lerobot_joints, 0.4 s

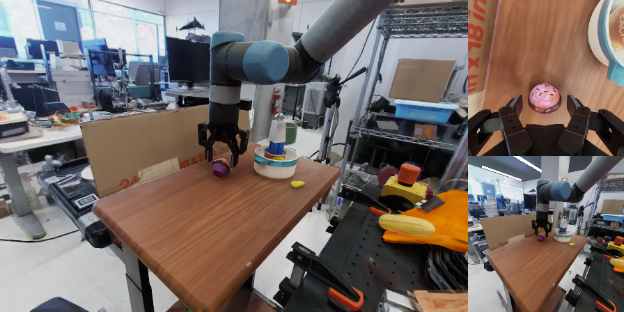R joints -191 -54 97 -134 -90 60, 649 10 40, 0 0 -100, -95 -32 0, 63. Camera 256 416 282, 60 -70 -38, -74 -67 7
{"j1.pos": -191.1, "j2.pos": -54.0, "j3.pos": 97.4, "j4.pos": -133.6, "j5.pos": -90.0, "j6.pos": 60.3, "grip.pos": 74}

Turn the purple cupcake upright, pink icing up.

{"j1.pos": -191.0, "j2.pos": -52.6, "j3.pos": 97.8, "j4.pos": -135.3, "j5.pos": -90.0, "j6.pos": 60.2, "grip.pos": 74}
